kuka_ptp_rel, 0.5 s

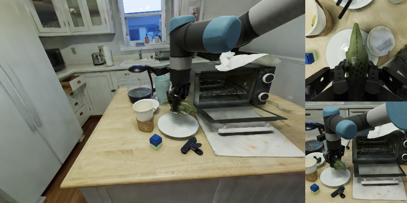R joints -186 -61 91 -119 -90 -13, 655 68 99, 0 0 -100, 13 -99 0, 41. Camera 377 410 350, 71 -53 -46, -63 -78 -7

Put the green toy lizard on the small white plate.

PTP_REL {A1 0.19, A2 0.27, A3 0.94, A4 -1.21, A5 0.00, A6 0.20}
GRIP(0.4)
